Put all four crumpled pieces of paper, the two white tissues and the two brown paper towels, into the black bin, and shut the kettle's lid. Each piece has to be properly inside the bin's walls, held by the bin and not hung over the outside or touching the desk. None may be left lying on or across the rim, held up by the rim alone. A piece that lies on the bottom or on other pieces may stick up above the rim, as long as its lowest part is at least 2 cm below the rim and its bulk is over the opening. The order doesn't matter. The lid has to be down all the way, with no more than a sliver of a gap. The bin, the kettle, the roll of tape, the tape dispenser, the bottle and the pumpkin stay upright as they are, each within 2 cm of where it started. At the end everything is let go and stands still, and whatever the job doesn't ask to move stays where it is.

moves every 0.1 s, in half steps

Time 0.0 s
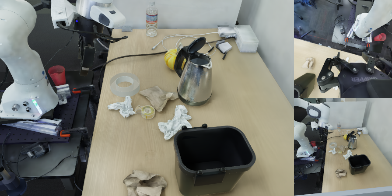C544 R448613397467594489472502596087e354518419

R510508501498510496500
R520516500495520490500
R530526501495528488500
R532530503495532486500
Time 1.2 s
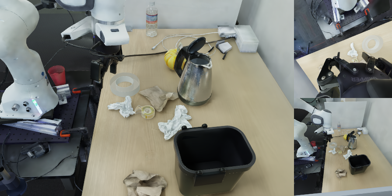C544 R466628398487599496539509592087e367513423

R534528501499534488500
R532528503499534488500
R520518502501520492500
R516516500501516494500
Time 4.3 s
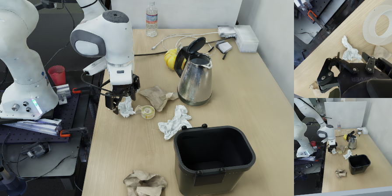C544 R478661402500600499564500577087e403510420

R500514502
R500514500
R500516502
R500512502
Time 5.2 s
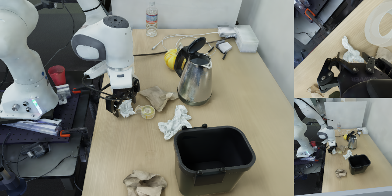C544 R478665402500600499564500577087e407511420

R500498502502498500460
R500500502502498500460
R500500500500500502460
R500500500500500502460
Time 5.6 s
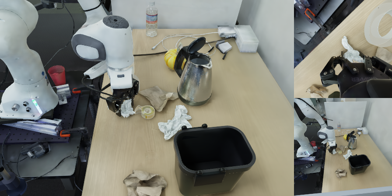C544 R478665402500600500563500577059e407511420

R500500500500500500460
R500500500500500500460
R498502500500500500460
R498502500500500500464
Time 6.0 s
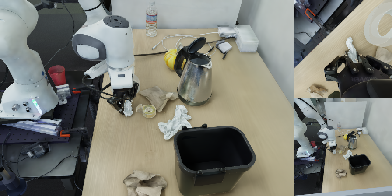C544 R479665402500600500563500578033e407511420

R498502500500500500466
R500502500500500500466
R500500500500500500467
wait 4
R519476484
R537450468
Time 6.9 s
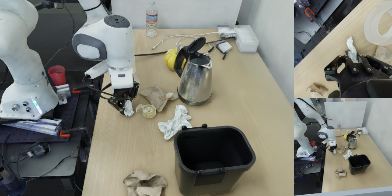C544 R481663401501600500563500577033e406511420

R555420448
R557414444
R559418442
R558420440500502502490
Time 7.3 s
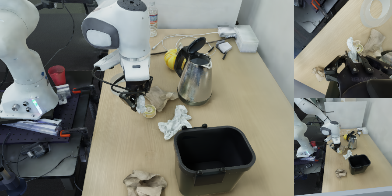C544 R492646389501600500564499577032e402510419

R558420434500504502490
R558422432500504502490
R558426432500504500490
R556426432500506500490
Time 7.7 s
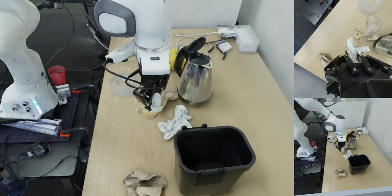C544 R504631375501600500566500575032e406511417

R557426430
R561428428500504502490
R556446438
R547462445500504502490
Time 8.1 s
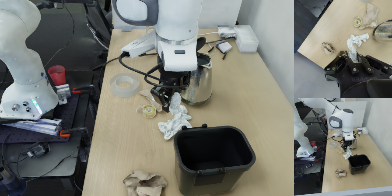C544 R515618362500600500569500573032e414513415

R541470452
R529476467
R533480467500504500490
R540482458
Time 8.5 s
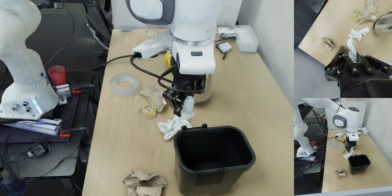C544 R523615354500600499570500571032e421516413

R551478443500504500490
R534484462
R533490467500502502490
R540496460500504500490
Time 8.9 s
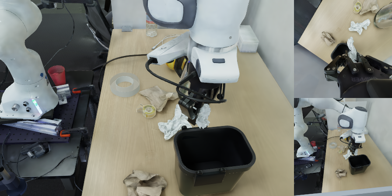C544 R529613347500600500571500570032e429520410

R549498447
R542512454
R533518465500502500490
R524536478
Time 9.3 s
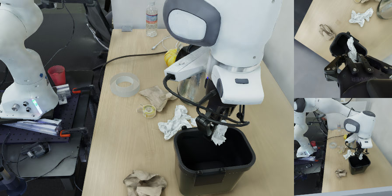C544 R538618337500600500573500568032e440528405

R517550484
R510558495
R504558498
R500558498
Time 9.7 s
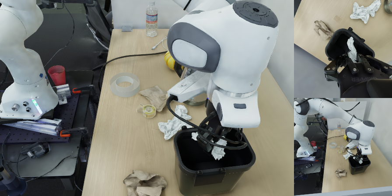C544 R539631336499600500573500568032e444532403

R500560498
R502560498
R504560500
R504534498
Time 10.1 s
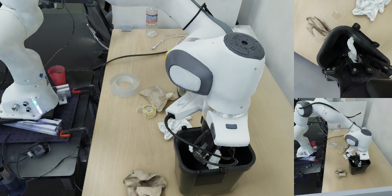C544 R539644336499600500573500568032e448536402

R502528498
R502524500
R502536500
R504522498
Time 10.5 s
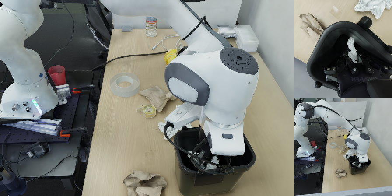C544 R539651336500600500573500568032e450538401

R502510498
R502508498
R502516500
R504514498
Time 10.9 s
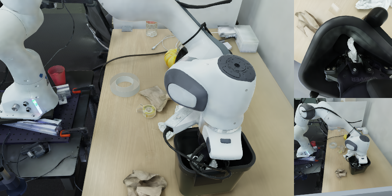C544 R539655336500600500573500568032e451540401

R504508500
R502506500
R502510500
R502510498
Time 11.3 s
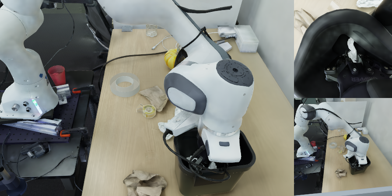C544 R539657336500600500573500568032e451541401

hold
R504496498
R504492500
R504492500
R502494500
R502494500
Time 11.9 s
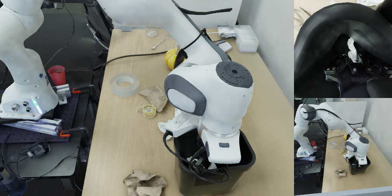C544 R540658336500600500573500568032e452541400

R500494500
hold
hold
hold
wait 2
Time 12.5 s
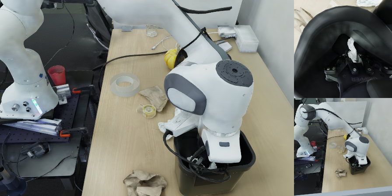C544 R540657336500600500573500568032e451541400

R500500500500500500519
R500498500500500500519
R500496500500500500519
R500494500500500500513
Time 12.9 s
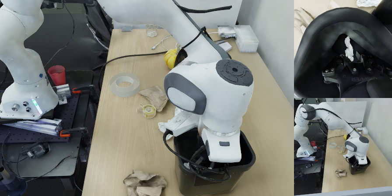C544 R540657336500600500573500568049e451540401

R500466500
R500436500
R500400500
R498390500
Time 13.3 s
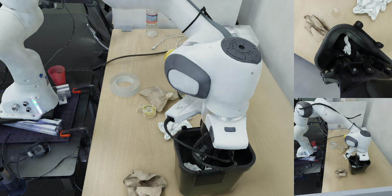C544 R540642336501600500573499568051e447535402

R500398500
R500406500
R498424504
R497434506500496502500
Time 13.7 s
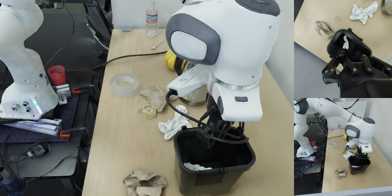C544 R539625336501600500573500568051e442531403

R493456515498488502500
R492470519498484500500
R490488523498484500500
R492494523500482500500
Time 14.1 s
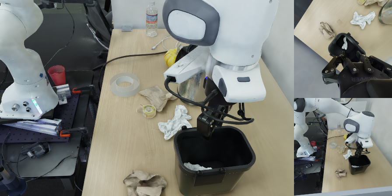C544 R537617340500600499564501577051e438527406

R492500523500480500500
R492502525498480498500
R489506527498478498500
R489508531498476498500
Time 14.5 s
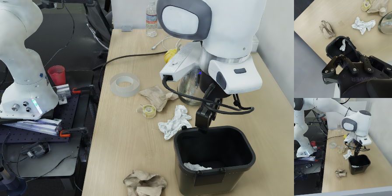C544 R536617345500600499553501585051e435524408

R487512535498472500500
R486514542496466500500
R484516546498464500500
R484516542498466498500
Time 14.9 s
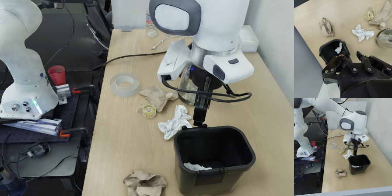C544 R533620354500600497528503596051e430520411

R484518538498466500500
R484520540496464500500
R486520544496464500500
R486520540498466500500
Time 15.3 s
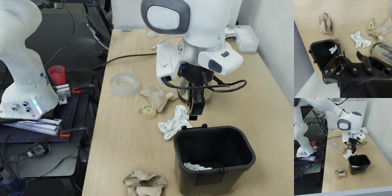C544 R529624363500600495502505600051e426518413

R484522540498466500500
R486522538498464500500
R484524540498464500500
R484524538498466500500
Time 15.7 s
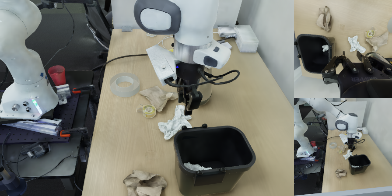C544 R526629371500600494475506597051e422516415

R485526536498466500500
R487526535496466500500
R492516523498480500500
R494514517498484500500
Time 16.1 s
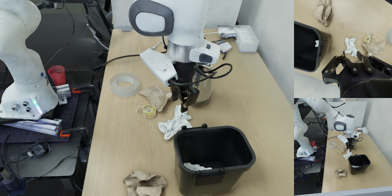C544 R523633377501600493457507590051e421515417

R493514515500482500500
R492518521498482500500
R496512517498486500500
R497508512500490500500
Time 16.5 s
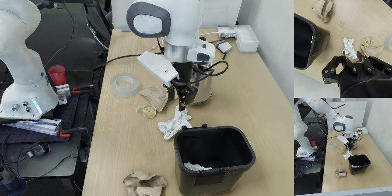C544 R522636381501600492445508583051e420515417

R497508510500490500500
R497510510500490500500
R497508512500490500500
R497508510500490500500
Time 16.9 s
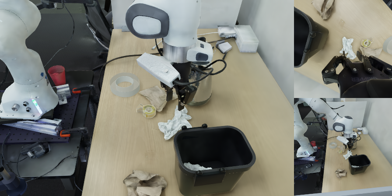C544 R521638383501600492439507579051e420515418

R497506508500492500500
R500504504
hold
hold
hold
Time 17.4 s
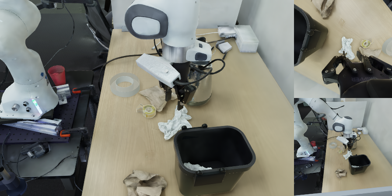C544 R520638384501600492437507577051e421515418

R506522495497500508532
R509544493496500519532
R513568491496502522528
R515566490498502516519
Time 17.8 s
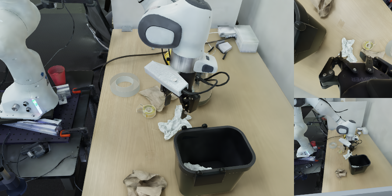C544 R522648383490599490437501577078e430519417

R505538491499500508510
R499528494
R498528496500500502500
R495540494
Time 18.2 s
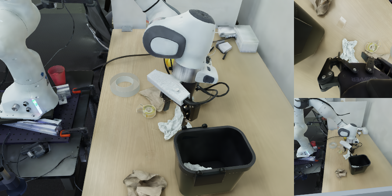C544 R521655382486598489437500577083e435522416

R500528496
R502516496
R498512498
R498520498
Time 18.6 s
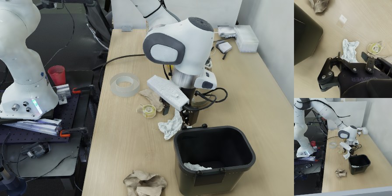C544 R521659381486598489437500577083e437524415

R498520498
R500516498
R500514498
R500516498
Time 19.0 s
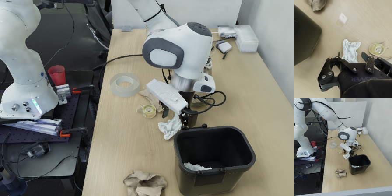C544 R521662381486598489437500577083e439525415

R500512498
R500506500
hold
hold
hold
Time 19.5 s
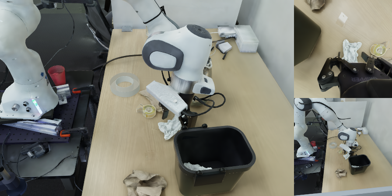C544 R521664381486598489437500577083e439526415

R500500500500500500460
R500500500500500500460
R500500500500500500460
R500500500500500500460
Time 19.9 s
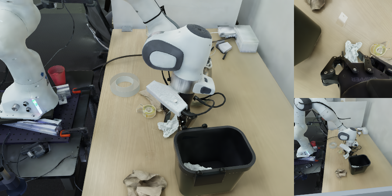C544 R521663381486598489437500577057e439526415

R498500500500500500460
R498502500500500500460
R500500500500500500460
R500500500500500500460
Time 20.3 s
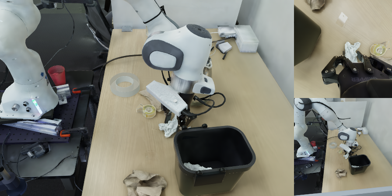C544 R521663381486598489437500577053e439525415

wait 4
R508464499
R516428496
R523390494500498500490
R525384491502494502490
